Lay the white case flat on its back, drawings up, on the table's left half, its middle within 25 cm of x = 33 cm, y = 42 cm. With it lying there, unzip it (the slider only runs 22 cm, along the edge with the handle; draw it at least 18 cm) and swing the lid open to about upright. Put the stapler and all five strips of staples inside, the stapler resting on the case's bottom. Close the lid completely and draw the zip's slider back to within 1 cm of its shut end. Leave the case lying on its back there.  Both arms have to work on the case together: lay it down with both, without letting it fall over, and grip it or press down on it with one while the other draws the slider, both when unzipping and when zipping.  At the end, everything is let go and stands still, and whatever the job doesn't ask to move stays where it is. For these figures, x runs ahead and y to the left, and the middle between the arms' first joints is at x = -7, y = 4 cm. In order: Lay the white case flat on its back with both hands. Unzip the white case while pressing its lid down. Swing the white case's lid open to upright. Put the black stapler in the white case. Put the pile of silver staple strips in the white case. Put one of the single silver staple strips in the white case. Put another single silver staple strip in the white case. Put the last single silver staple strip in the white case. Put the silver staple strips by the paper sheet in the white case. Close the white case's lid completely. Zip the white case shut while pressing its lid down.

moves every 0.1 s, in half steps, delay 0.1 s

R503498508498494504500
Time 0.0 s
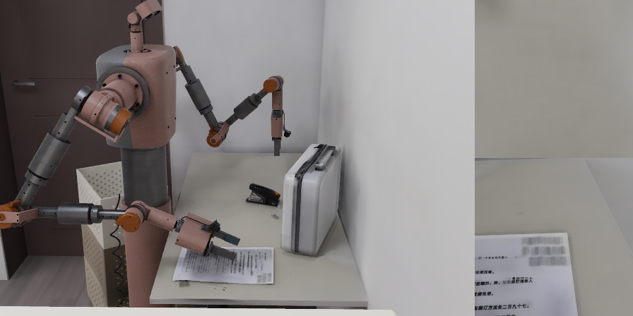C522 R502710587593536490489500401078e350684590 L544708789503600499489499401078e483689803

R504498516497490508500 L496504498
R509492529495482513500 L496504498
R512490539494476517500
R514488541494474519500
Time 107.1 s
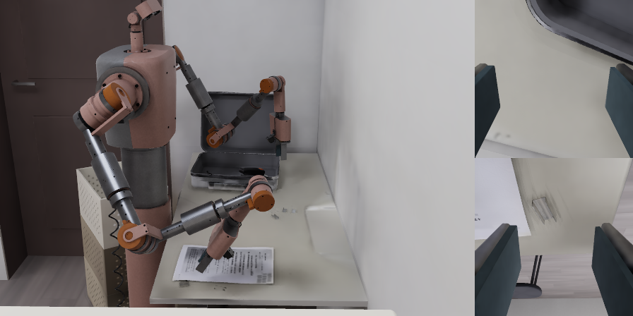C522 R477719576448585505491500400032e442687554 L547702748506600495477506597050e491682783

L498526319504540502500e561432470
L483536351507532505500e555432468
L477544388509524505500e545436471
L478544422508516503500e536444476
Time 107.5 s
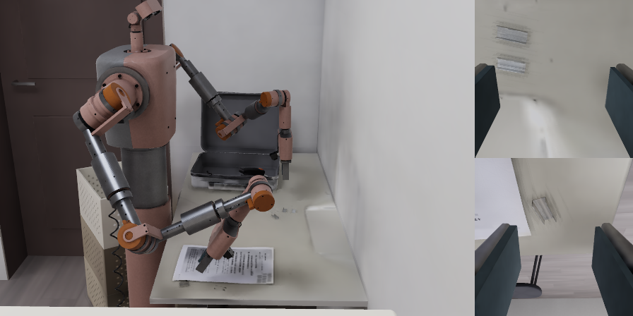C522 R477719576448585505491500400032e442687554 L546708712502600495504504600050e503669777

L485536451508508503500e526456481
L494522477506504501500e515472486
L499508492e506490495
hold
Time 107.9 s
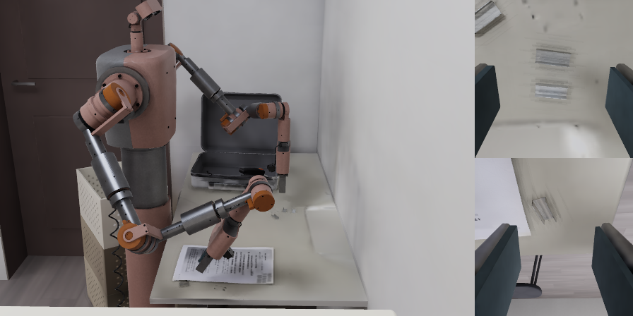C522 R477719576448585505491500400032e442687554 L543714703500600500510500600050e507662774

hold
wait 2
L504526498500502500500e496506498
L512586495500510500500e486522497
L516630500500518500500e478532498
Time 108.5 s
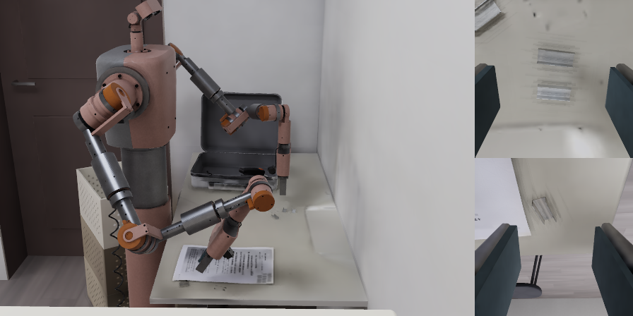C522 R477719576448585505491500400032e442687554 L544719702501600499512500599050e507662774

L511612507502514502500e480528498
L503552508e490512497
L500512502
hold
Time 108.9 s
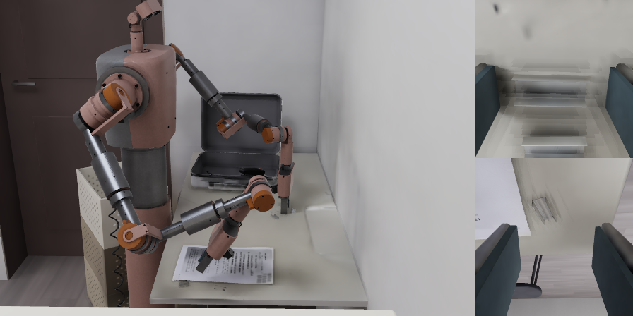C522 R477719576448585505491500400032e442687554 L546736703500600501520500598050e504667773

hold
hold
L500502500500500500460
L500502500500500500460
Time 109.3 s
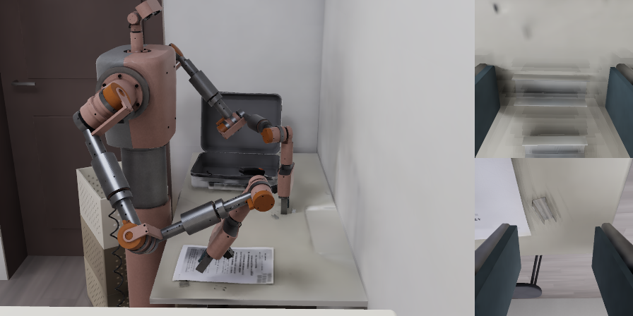C522 R477719576448585505491500400032e442687554 L546736703500600501520499598050e504667773

L500500500500500500470
L498502500500500500470
L498502500500500500470
L500480500
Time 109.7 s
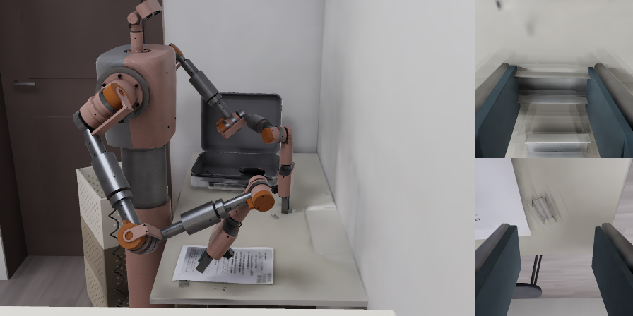C522 R477719576448585505491500400032e442687554 L546736702501600500520499598030e504666773

L500460500
L500430498
L500408500e509484493
L502402500e511480491
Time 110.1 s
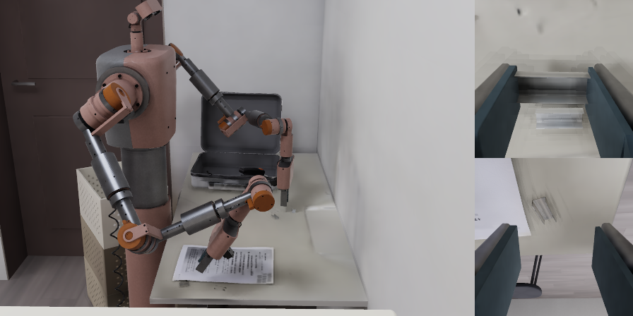C522 R477719576448585505491500400032e442687554 L546726703500600501520499598030e506664772

L502404498
L502424496
L504446498
L502474500
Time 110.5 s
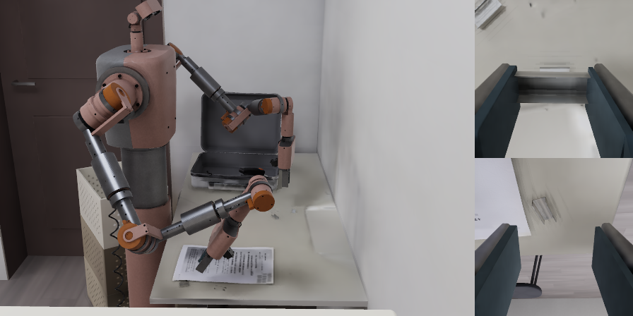C522 R477719576448585505491500400032e442687554 L546708703500600501520499598030e508659771

L502494500
L500500500
hold
L502496504498498498490e496506504
L507490509496496496490e490518505
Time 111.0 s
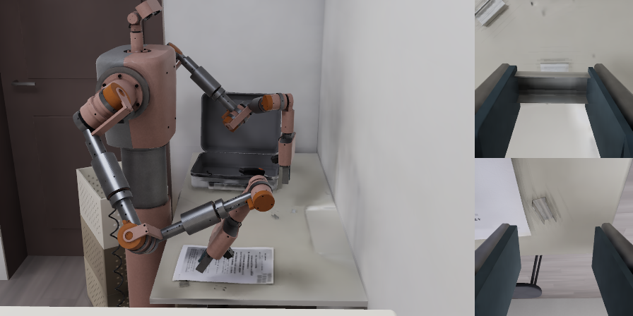C522 R477719576448585505491500400032e442687554 L546706702500600500520500598030e509658771

L512482521493492495490e481532506
L520476538489486495490e471546507
L524474562489478493490e461558508
L525478592489468493490e453564511
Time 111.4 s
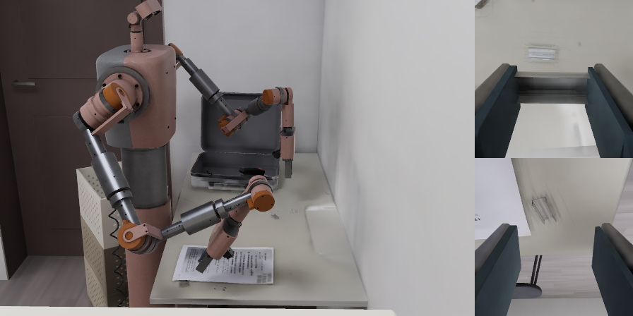C522 R477719576448585505491500400032e442687554 L550702709505600495512504599030e504666772

L520488623491458495490e445568512
L507500652494450499490e437568510
L485514672496444502490e433566511
L462526683499440506490e431562509
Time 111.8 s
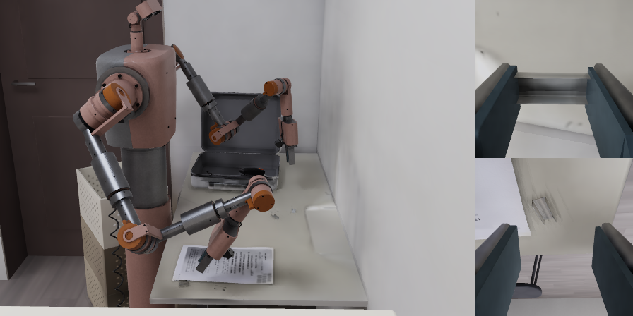C522 R477719576448585505491500400032e442687554 L553700737510599493481509598030e493679774

L438534679503440512490e432554507
L422536661503444514490e438544506
L417532631503452512490e444536506
L428524598503462512490e458526504
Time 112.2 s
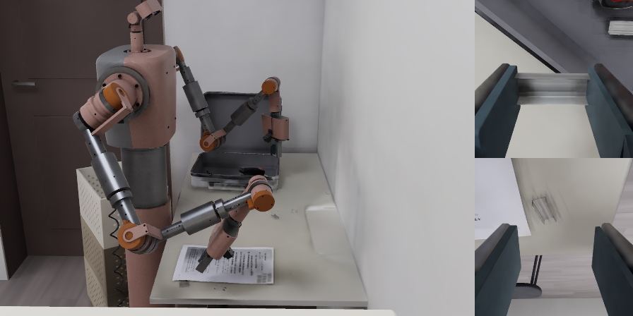C522 R477719576448585505491500400032e442687554 L539706773504600498442504582030e480690776

L453514555503478508490e476514502
L482506520502492502490e490506501
L496502504
hold
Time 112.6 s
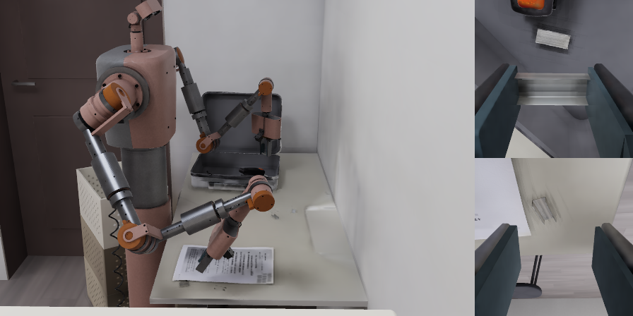C522 R477719576448585505491500400032e442687554 L531709783500600500431500573030e474693777

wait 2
L504526502e487510513
L508582503e455532549
L500626502e429544576
L486610501e438534565
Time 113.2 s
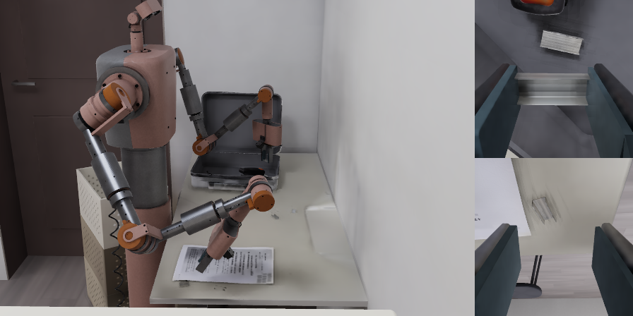C522 R477719576448585505491500400032e442687554 L533720782501600499431501572030e470696781

L486552503e469516529
L496512502
hold
hold
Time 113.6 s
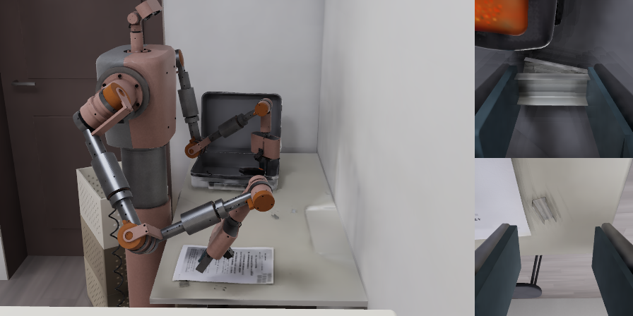C522 R477719576448585505491500400032e442687554 L531730782500600500432500573030e463700788

hold
L500500500500498500514
hold
L500500500500500500496
L500500500500500500489
